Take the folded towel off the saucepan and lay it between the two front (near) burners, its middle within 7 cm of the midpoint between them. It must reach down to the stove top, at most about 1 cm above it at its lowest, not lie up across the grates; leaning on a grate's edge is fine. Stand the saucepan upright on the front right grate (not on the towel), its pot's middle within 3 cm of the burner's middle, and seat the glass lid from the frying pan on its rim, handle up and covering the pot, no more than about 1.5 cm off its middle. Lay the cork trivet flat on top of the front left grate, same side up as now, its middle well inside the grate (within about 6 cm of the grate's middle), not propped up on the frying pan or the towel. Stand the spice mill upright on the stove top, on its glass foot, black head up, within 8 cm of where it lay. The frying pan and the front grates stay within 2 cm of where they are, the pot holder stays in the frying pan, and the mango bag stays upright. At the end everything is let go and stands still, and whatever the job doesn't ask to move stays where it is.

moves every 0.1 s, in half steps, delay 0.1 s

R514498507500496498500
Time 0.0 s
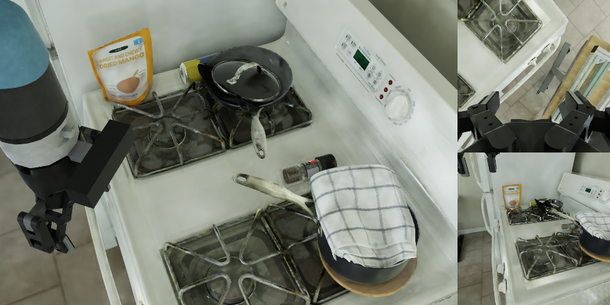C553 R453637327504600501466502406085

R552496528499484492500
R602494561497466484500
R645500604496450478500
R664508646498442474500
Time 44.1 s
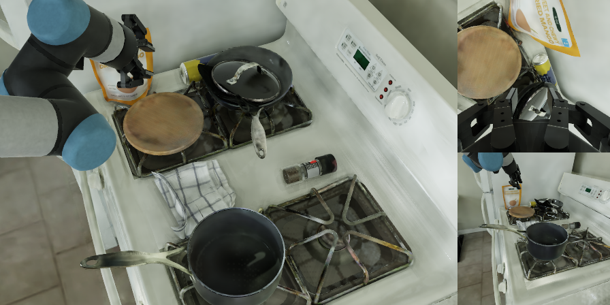C553 R459662430528578556506440580041

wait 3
R506500502
R517500511496496498500
R535504520490492497500
R550508532484488497500
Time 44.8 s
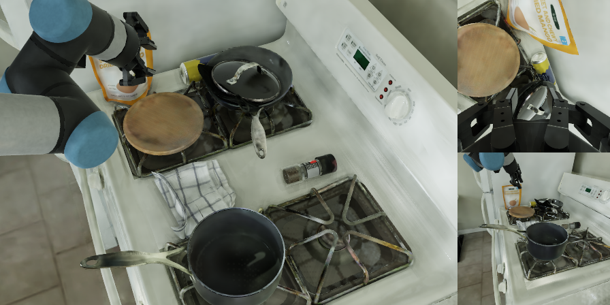C553 R461661432528578556504441581041

R565512541480486499500
R577514548476482496500
R585518552474478498500
R588524554470474498500
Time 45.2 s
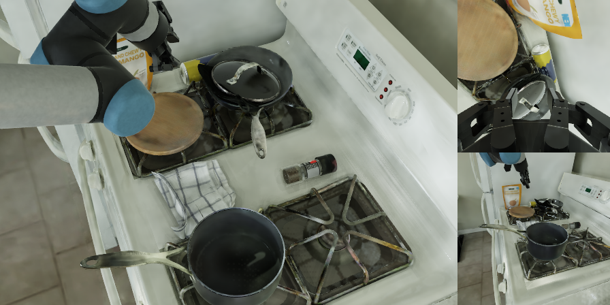C553 R473662439525584548495452587041

R590528554468472500500
R593530553466468500500
R587532548468466500500
R581536544468464502500
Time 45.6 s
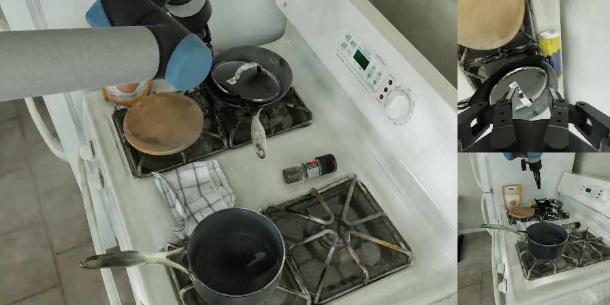C553 R490666449518592535478469593041

R574538537468464504500
R566540533468464506500
R556540526472464506500
R545540519474466506500
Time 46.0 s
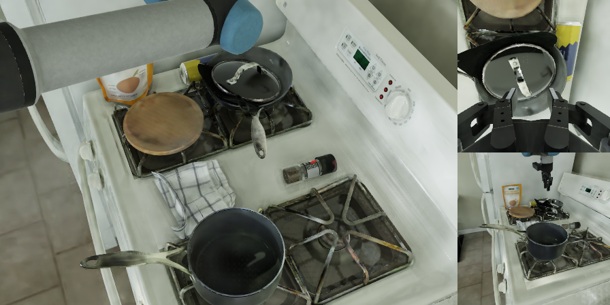C553 R503671455510598519458487590041

R537538513475468508500
R530536508477470508500
R522534506481474509500
R514530503485478507500
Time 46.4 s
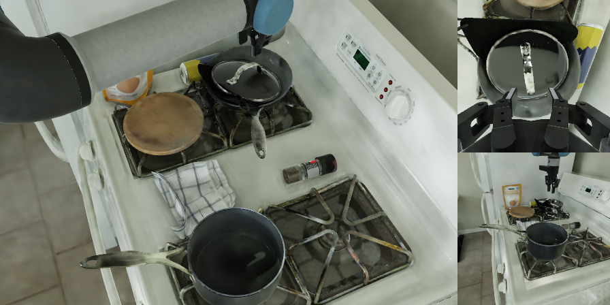C553 R510676457503600506441497581041

R508526501488484505500
R504520500492490503500
R500516500496496502500
R498512502
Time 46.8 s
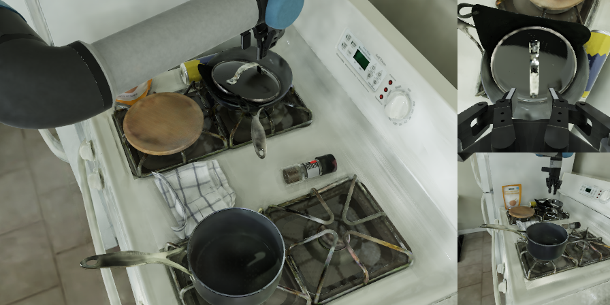C553 R512678457501600500434500575041

R498512500
R498508502
R496510500
R498506500
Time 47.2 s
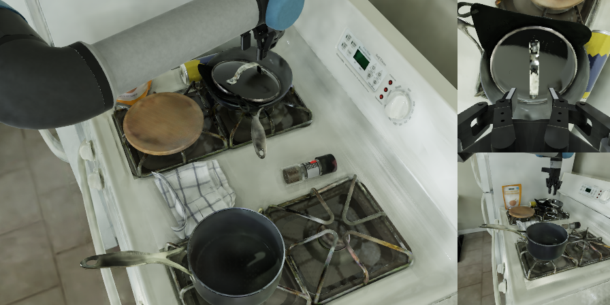C553 R512679457500600500434500575041

R498504500
hold
hold
hold
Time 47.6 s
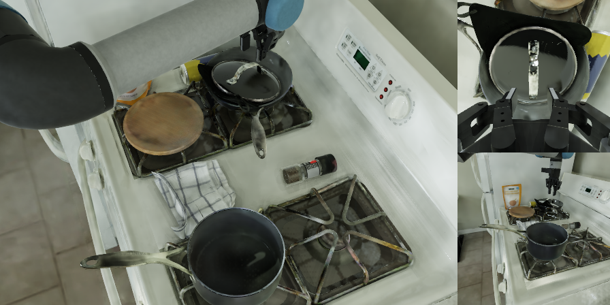C553 R512679457500600500434500575041

hold
R500514500
R498526500
R498536498
R496536498
R498534498
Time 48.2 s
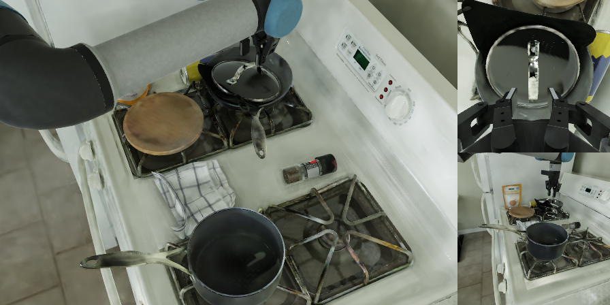C553 R512684457500600500434500575041

R498534500
R498532500500502502500
R498526498
R498518498
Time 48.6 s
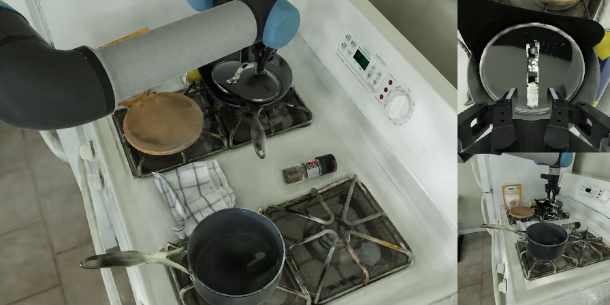C553 R511689457500600500434500575041

R500510498500500500460
R500504498500500500460
R500504498500500500462
R500502498500500500476
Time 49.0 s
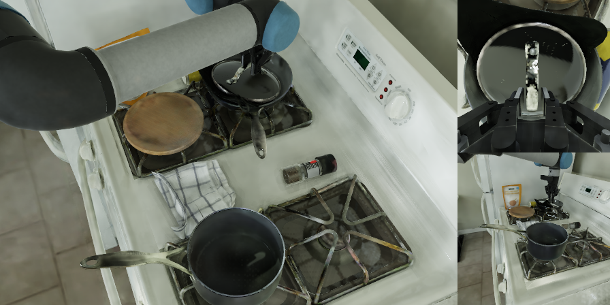C553 R511690457500600500434500575019

R502500498500500500485
R500500498500500500485
R500500498500500500485
hold
hold
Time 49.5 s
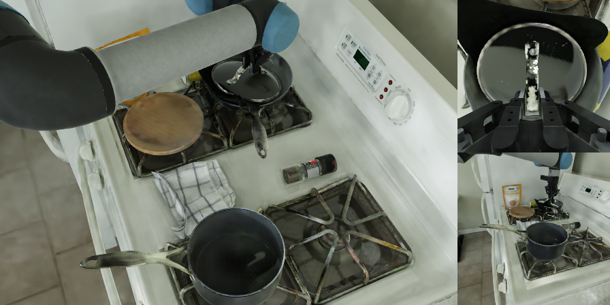C553 R511691457500600500434500575015

hold
hold
R500452500
R500404500
R492392473509500491490
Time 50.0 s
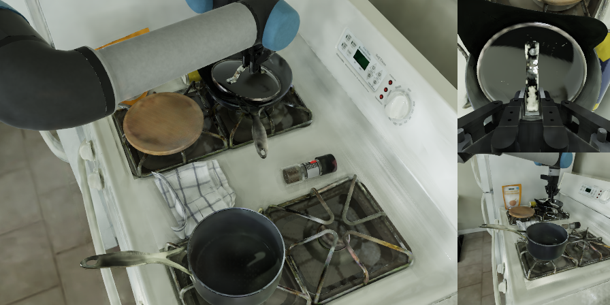C553 R511687457499600500434500575015

R484414447519500481490
R475432424526500474490
R479430426526502474490
R477430426526502474490
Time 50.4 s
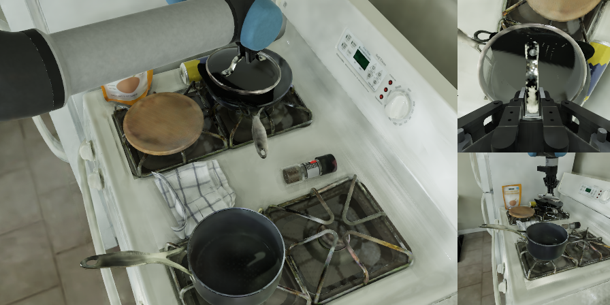C553 R508674447510599510434499575015

R477430426526500474490
R485450453517500483490
R495472482509500491490
R502488502
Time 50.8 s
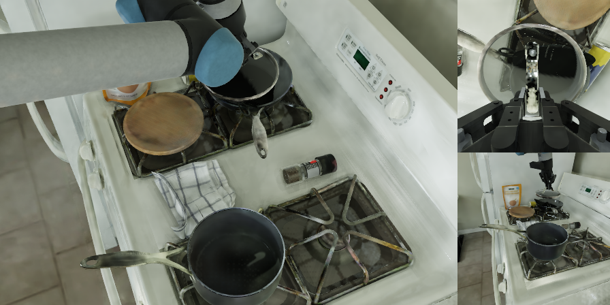C553 R504665436522595522434498575015

R502492502
R502490502
R502488502
R500490502
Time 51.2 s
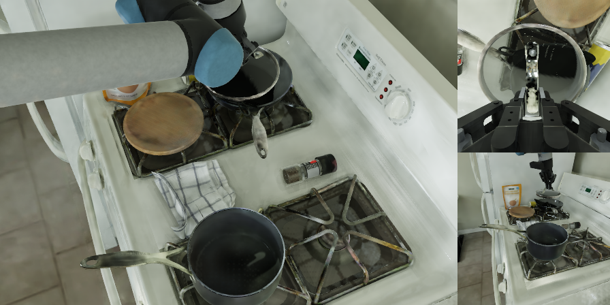C553 R504664436523595523434498575015

R500492502
R500496502
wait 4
R510498477
R530498410498500502490
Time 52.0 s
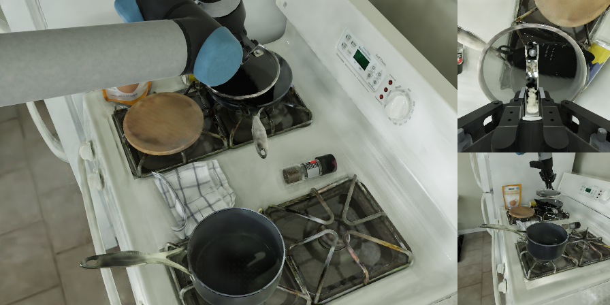C553 R504663436523594523434498575015

R551498317496500504490
R553504237494500504490
R532512189494500504490
R511512292
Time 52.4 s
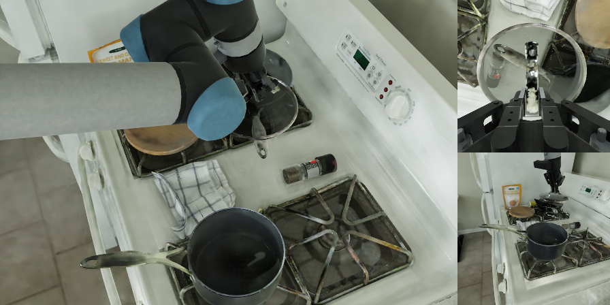C553 R512663402522595521434499575015

R486516297
R465524291
R440536243
R437532307500502502490
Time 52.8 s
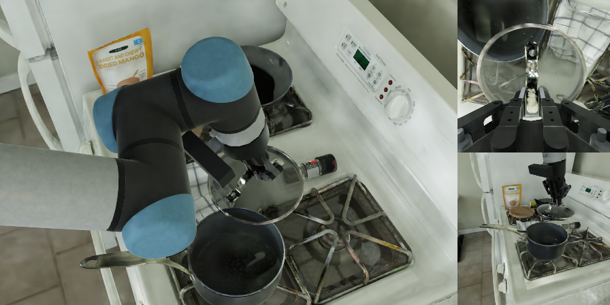C553 R509666361521596520434499575015

R452526382
R476514448
R491508487
R496506498
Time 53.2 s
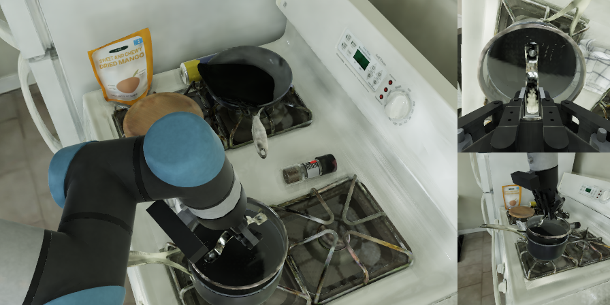C553 R502669341521596520435499576015

R496506498
R496506498
R498504500
R498504500
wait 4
R502514500500500502490
R502526500498498504490
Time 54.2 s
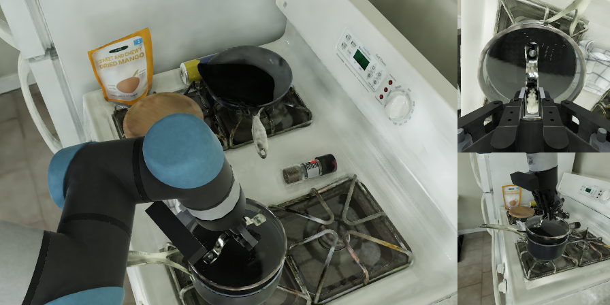C553 R502670341521596520435499576015

R502534500
R502530500498498504490
R502528500498500504490
R502522500
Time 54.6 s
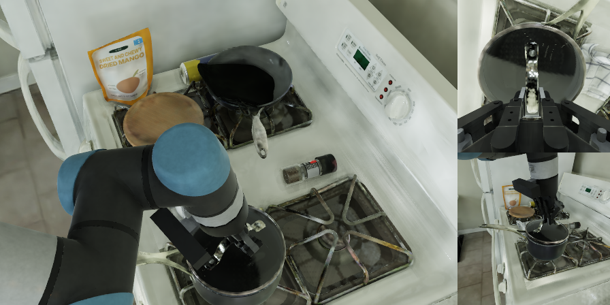C553 R502675341518597519434498575015

R502516502
R500508502500500500520
R500504502500500500520
R498502502500500500520
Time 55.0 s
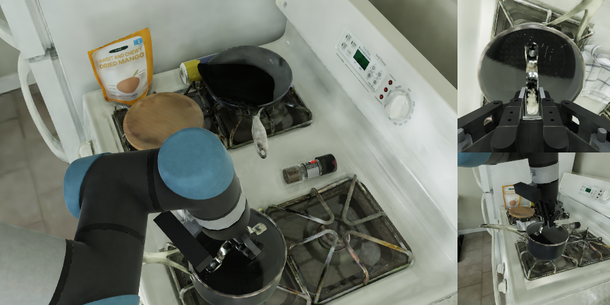C553 R502677341518597518434498575019

R498502500500500500512
R500502500
hold
hold
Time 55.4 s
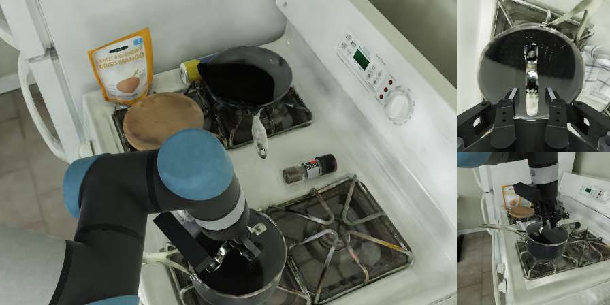C553 R502677341518597518434498575035

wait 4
R494466494500500500521
R487430487500500500521
R489436489500500500519
R496470496500500500507
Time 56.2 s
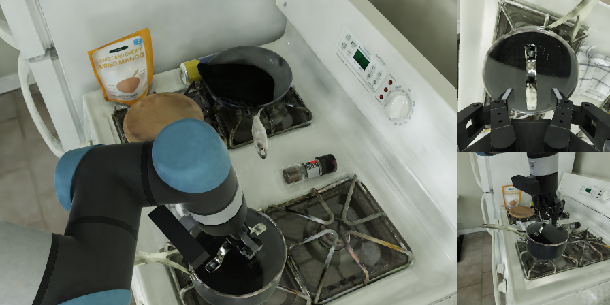C553 R501671340517597518434498575053

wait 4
R504498500
R516496505498502502500
R533494510498504504500
R551494520495506508500
